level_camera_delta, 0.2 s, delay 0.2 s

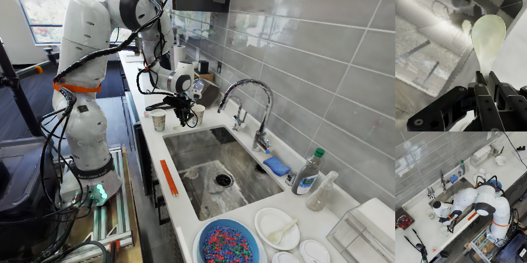R -52 593 941, -3 100 -2, -80 -1 60, 11. Camera 657, 3 56 83, 100 -5 0

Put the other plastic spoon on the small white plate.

R532491426503520497489
